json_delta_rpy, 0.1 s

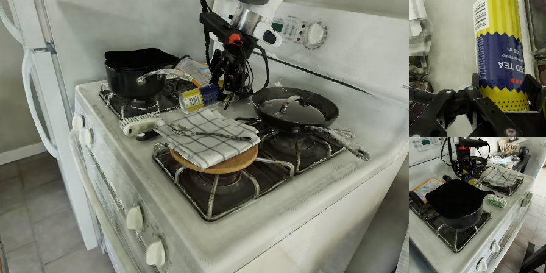R 678 129 68, -29 22 -93, 24 96 15, 57. Camera 228 -377 351, 54 65 -53, 79 -62 4

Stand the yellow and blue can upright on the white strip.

{"arm": {"position": {"x": 0.4, "y": 0.4, "z": 4.7}, "rotation": {"roll": 1.3, "pitch": -2.8, "yaw": 2.5}, "grip": 0.20}}
